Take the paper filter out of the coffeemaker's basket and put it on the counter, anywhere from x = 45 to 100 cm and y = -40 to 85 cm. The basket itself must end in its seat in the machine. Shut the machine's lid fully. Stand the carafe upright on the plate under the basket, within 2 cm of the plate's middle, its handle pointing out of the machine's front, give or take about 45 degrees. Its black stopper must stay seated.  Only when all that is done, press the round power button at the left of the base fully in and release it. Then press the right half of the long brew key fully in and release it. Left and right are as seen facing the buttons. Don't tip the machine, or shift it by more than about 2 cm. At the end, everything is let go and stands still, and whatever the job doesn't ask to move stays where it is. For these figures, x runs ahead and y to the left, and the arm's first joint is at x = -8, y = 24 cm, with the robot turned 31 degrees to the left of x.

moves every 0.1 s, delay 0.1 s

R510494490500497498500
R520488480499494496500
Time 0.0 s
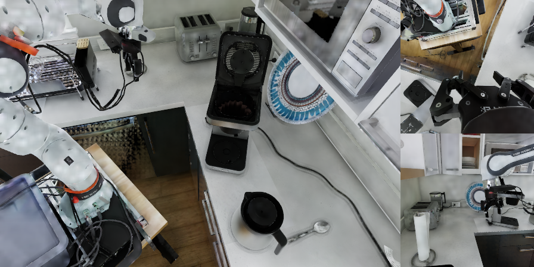C552 R425651448483597483446505584087e381569355

R530482471499491495500
R525483473499493496500
R526480469499493496500
R527479466498492495500
R531477462498490494500
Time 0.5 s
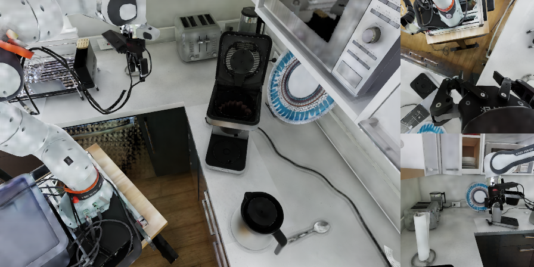C552 R433647442489598482440508580087e380569352

R523482469498492495500
R523481468498492495500
R525481466498491495500
R530479462498490494500
R523483468498493496500
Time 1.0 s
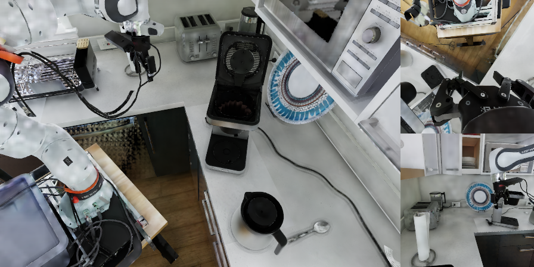C552 R443641434497598481433513573087e378569349

R523483467498492496500
R524482465498491495500
R529480462497490494500
R522484468498493496500
R522484467498492496500
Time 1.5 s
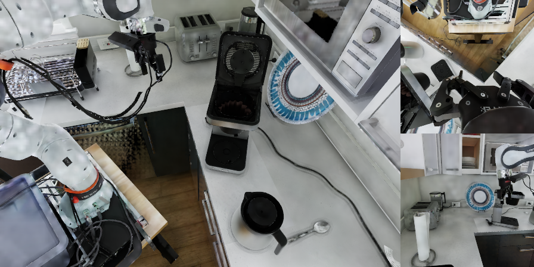C552 R454635424505598480427518566087e375570345

R525483466498491495500
R529481462498490494500
R522485470498492495500
R524485470499492495500
R528484470499491494500
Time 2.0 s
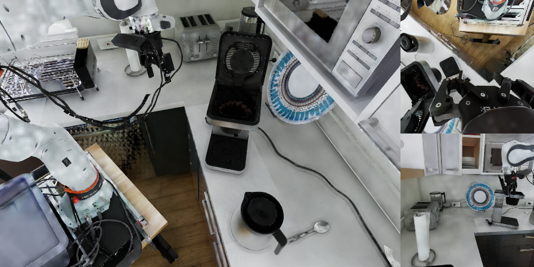C552 R463629415512597479423522559087e373570342

R533483467499490493500
R526487473499492494500
R528487473499492494500
R531487473499491494500
R537486470499490493500
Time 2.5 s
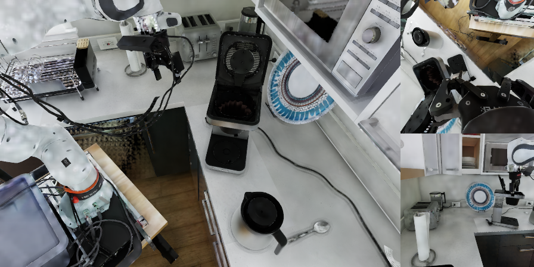C552 R473624406519596480419527552087e372571339

R529489476499492495500
R531490477499492495500
R535489478498491495500
R542488476498490494500
R534490481498493495500
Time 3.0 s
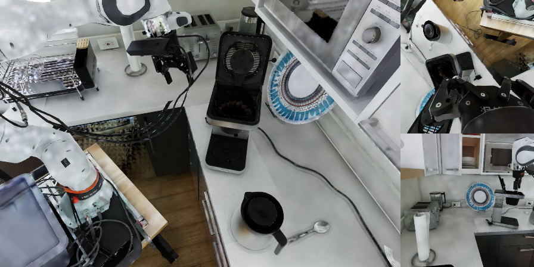C552 R483621400526595481417532545087e372571338

R537492482498493495500
R542492484498493495500
R549492484498492495500
R540494486498494496500
R542495487498494497500
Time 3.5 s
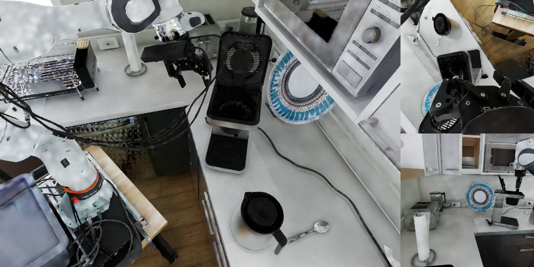C552 R496618394533593484415537538087e375571338

R545496489497494496500
R551496489497493495500
R542496490497495496500
R543498490497495497500
R546497491497494496500
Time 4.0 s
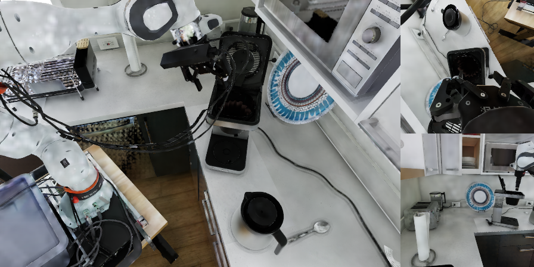C552 R511618391538591486414541532087e381569342

R553497491497493496500
R542497492498495497500
R544498492498495497500
R546498493498495497500
R549498493499494497500
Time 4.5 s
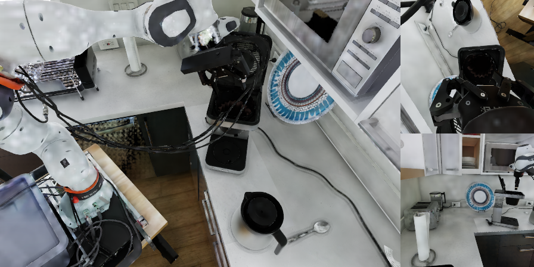C552 R525619389543589487414545526087e388569347

R541499495499495498500
R537499496499495498500
R533499497500496498500
R530498498500496498500
R527498497500496499500
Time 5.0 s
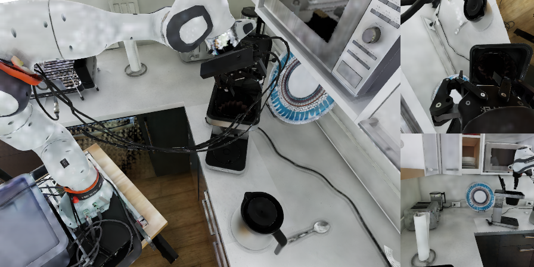C552 R538619388546588488415548521087e395569351

R524498497500497499500
R521498498501497499500
R519498498
R517498498
R516498498500498499500
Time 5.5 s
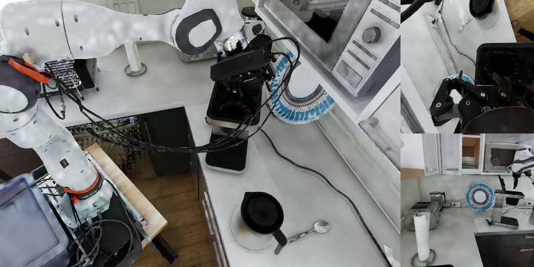C552 R544619387548587489415549519087e399570354

R516498498
R513498499
R511498499
R508498499
R507498499
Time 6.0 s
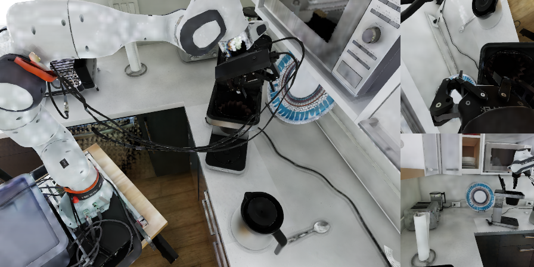C552 R546620387548587488415550518087e401570356

R506498499
R506498499
R505498499
R504499500
R502500500
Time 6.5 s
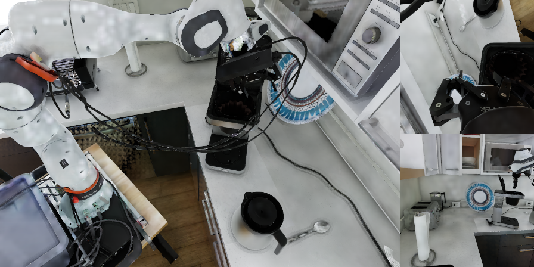C552 R548619387548587489415550518087e402570356

hold
hold
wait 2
R498505495500508500500
R497510491500516500500
R496516486500523500500
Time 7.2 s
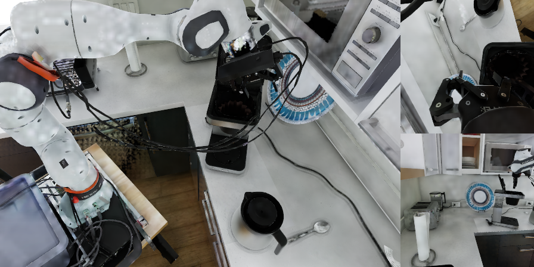C552 R548619387548587489415550520087e403570357

R495519482499528500500
R495527483498527500500
R495534485497524500500
R496540489497517500500
R495542492497511500500
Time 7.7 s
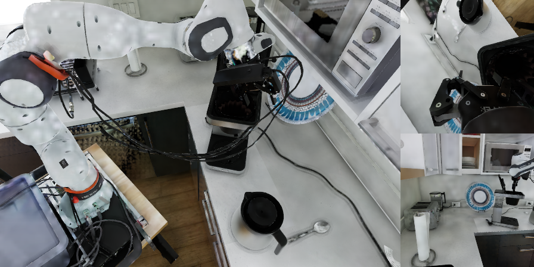C552 R549628383543587478423548542087e406571359

R494539494498506499500
R495526496498504498500
R494520497498503498500
R494516498499502498500
R494516498499502498500
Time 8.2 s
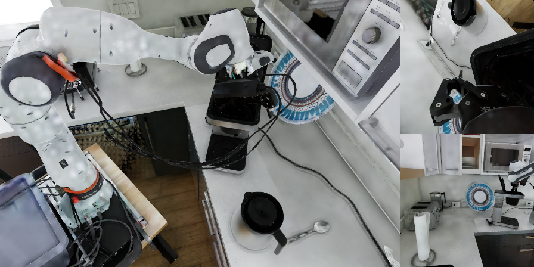C552 R549640381540588475425548546087e408572361

R494516498499502498500
R494515498498502498500
R495513498498502498500
R495512498498502498500
R495511498498501498500
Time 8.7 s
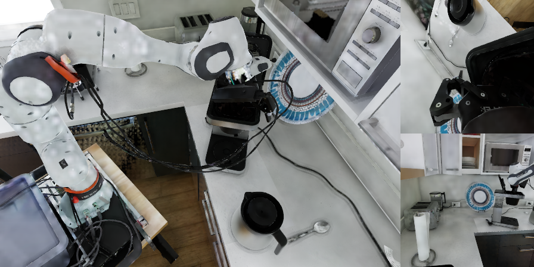C552 R548645381540588475425548546087e409572361

R495510498498501498500
R495507498499501498500
R495505498499502497500
R495503498499502497500
R494502498498502498500
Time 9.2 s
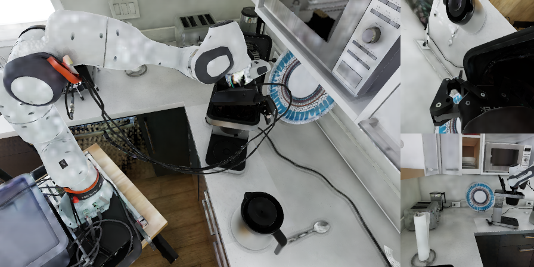C552 R549648381541588475425548546087e409572362

R494502499
R494501499
R494501499
R494500499
R495500499
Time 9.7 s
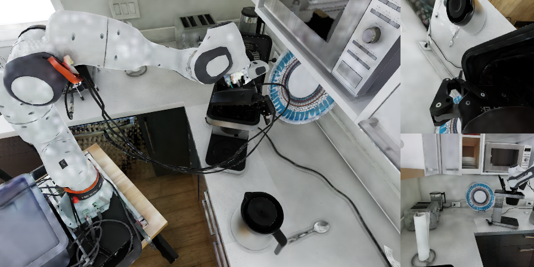C552 R549648381541587473427550546087e409572362

R496499499
R498498499
hold
hold
hold
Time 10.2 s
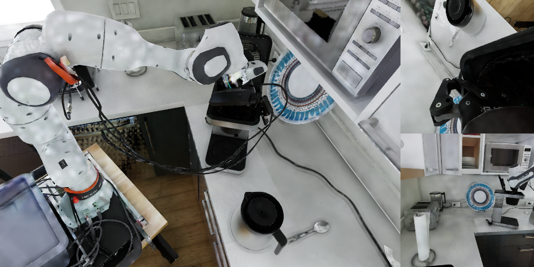C552 R547648381542587473427550547087e408572361

R503501499
R505501498
R507501497
R508501496
R508501497
R507501499
R507501500
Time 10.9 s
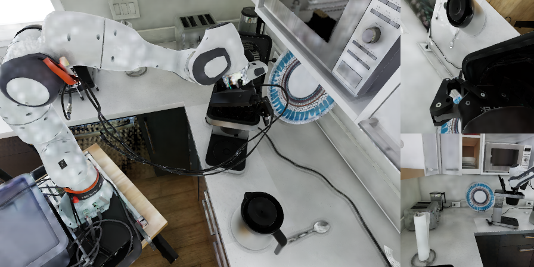C552 R548648379542587472428550547087e408572361

R507501501
R507501501
R507501501
R506501501
R506501501
R505500500
R505500500
R504500500
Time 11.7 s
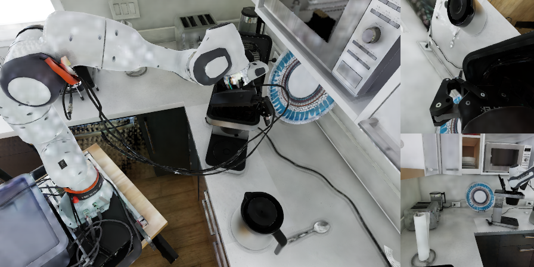C552 R548648380542587473427550546087e408572361

R504501499
R503501499
R503498498
R503494498
R504491497
R504489497
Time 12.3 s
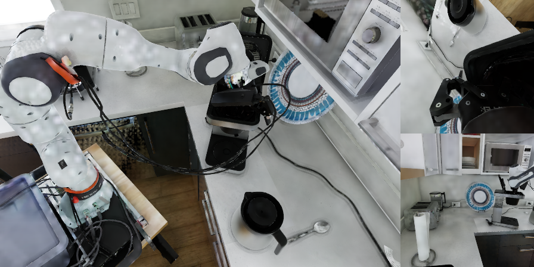C552 R549647380542587473427550546087e409572361

R502488496
R501487496
R501486496
R500485496
R500485496
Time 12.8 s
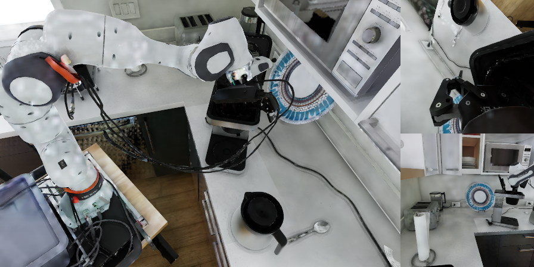C552 R550644380543586473427550546087e409572361

R500484496
R500484496
R500483496
R500482496
R500480496
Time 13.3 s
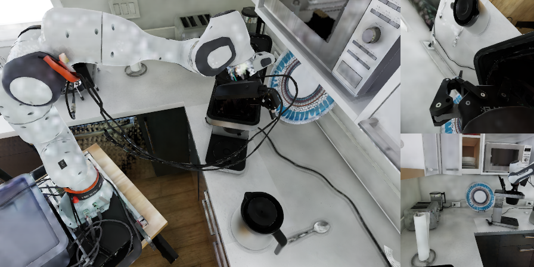C552 R551639380542587473427550546087e409572361

R500479496500501500493
R500479496500501500493
R498479497501501501485
R496480498501501502490
R495480499502501503482
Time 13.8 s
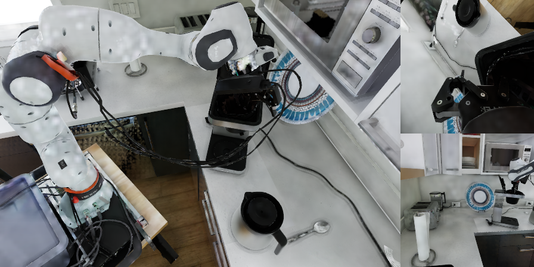C552 R551635380541587474426549547074e409572361

R495480498502501503490
R495481499502501503483
R495481498502501503491
R495483499502501503482
R495484498502501503490
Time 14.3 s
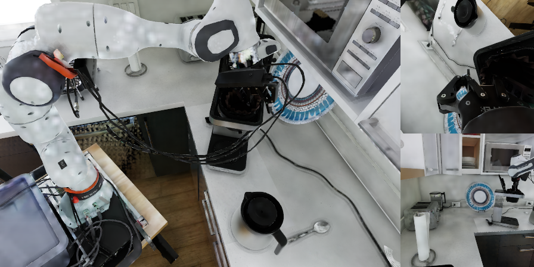C552 R549630381538589476425545548050e409572361

R497488498501500502492
R498491496
R499494496
R500496496
R500496496
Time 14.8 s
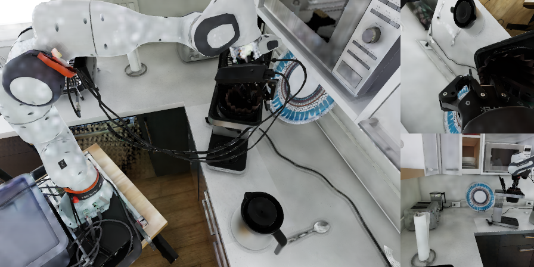C552 R548627382536591478423542548040e409572361

R500496496
R500497496
R500498496
R500499496
R500500497
hold
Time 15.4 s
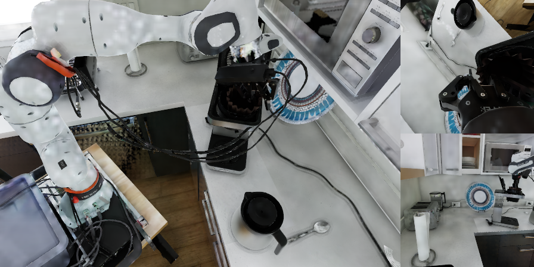C552 R548626381536591478423542549040e409572361

hold
R499502502
R498503502
R498503502
R498503502
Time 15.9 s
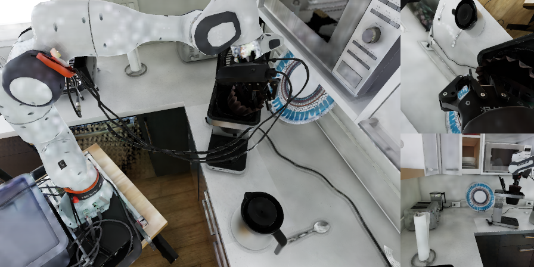C552 R548626380536591478424542549040e409572361

R498503502
R498503502
R498503502
R498503501
R497506501
R496510501
R496514502
R496516502
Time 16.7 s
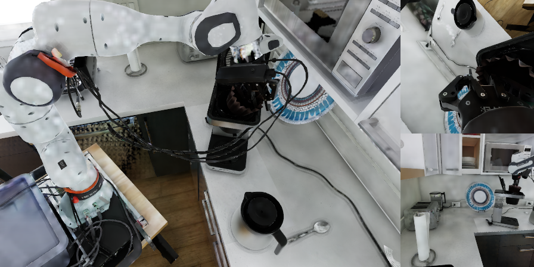C552 R548627381535591477423542548040e409572361

R497513501
R499509500
R500502499502502499493
R501495498503502501493
R502490498504502502492
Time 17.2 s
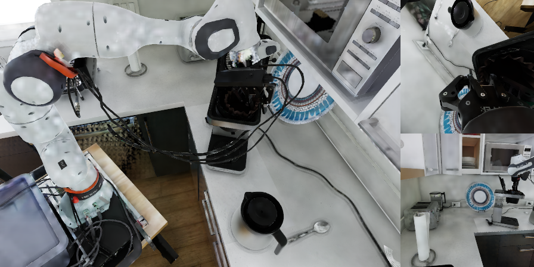C552 R546631382533592477422540547035e409572362

R503486496505502503500
R505483496505501504495
R507481495504501504500
R507483495504501504494
R507485496503500503500
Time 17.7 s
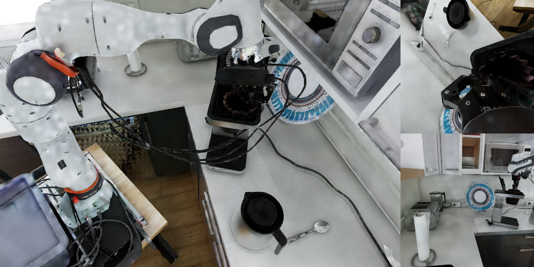C552 R545629382528594481420534550027e411573362

R505488497503500503492
R504489498503500503500
R501491500504500504491
R499491502504500504495
R497490504504500505491
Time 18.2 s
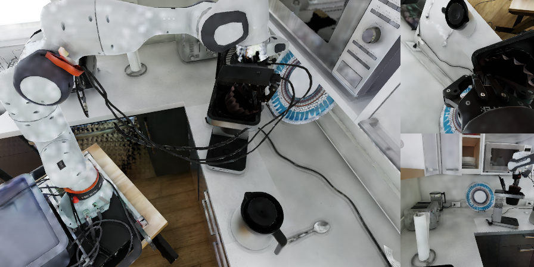C552 R546628382524596483419529551018e413574363

R495488505505500505495
R494487506505500505486
R494487506504500504491
R494486505504500503492
R495486505504500503500
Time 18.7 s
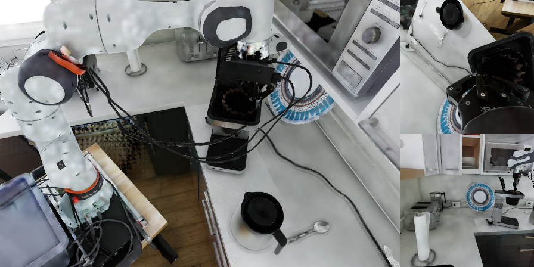C552 R543626383518598487418522553000e415575364

R493475506504500503500
R492465507504500503500
R492459507503499501500
R492459508
R492461508501499499500
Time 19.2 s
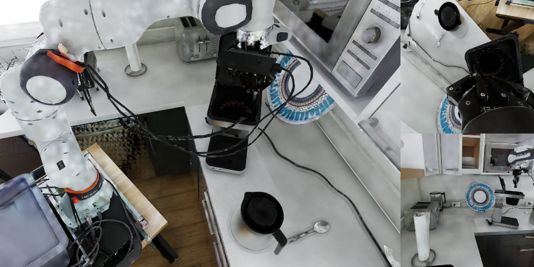C552 R540619385515598489417518553000e415575364

R491464510
R493473509
R495481506
R498489504
R499493502
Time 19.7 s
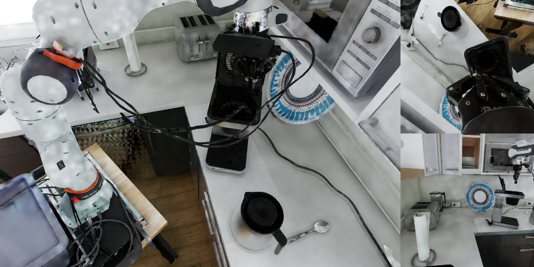C552 R538610387516598489417519553000e415575365

R499494502
R499493502
R498493502
R499495502
R499497502
